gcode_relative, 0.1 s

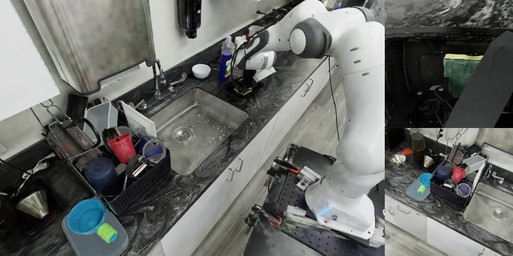R 524 -478 34, 12 -7 -99, 34 94 -2, 60. Camera 219 557 784, 37 -59 -72, -84 -54 0

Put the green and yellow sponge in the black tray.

G91 G1 X-0.2 Y0.0 Z-2.6 A0.0 B0.0 C-0.2 S19.0
